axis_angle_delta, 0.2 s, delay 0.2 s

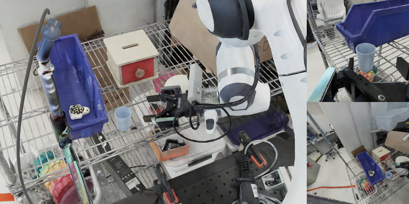R 557 101 76, 46 85 -26, 88 -48 -1, 77. Camera -109 351 856, 64 -26 -73, -38 -93 0

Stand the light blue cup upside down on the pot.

position: -0.1 1.5 -1.8; rotation: -0.53 0.25 -0.81 0.9; gripper: 7.6
